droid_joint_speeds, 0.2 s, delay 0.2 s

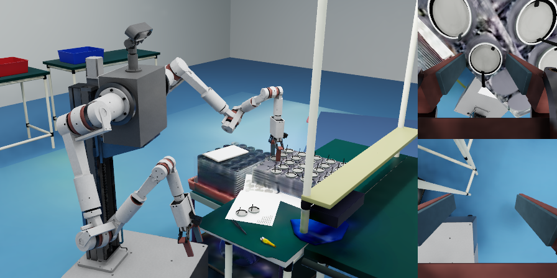R joints 113 -72 -82 -117 21 125 3, 454 -399 28, 28 1 -96, -2 -100 -2, 78. L joints -130 -69 128 -102 -45 119 -78, 588 353 87, 0 -1 -100, 52 -85 1, 58. Torso joints 515. Base. Camera 898 -1635 902, -29 89 -34, 95 31 0

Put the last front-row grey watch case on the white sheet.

[0.00, 0.00, 0.00, 0.00, 0.00, 0.00, 0.00, 0.00, 0.00, 0.00, 0.00, 0.00, 0.00, 0.00, 0.00, 0.65, 0.000, 0.000, 0.000, 0.00]
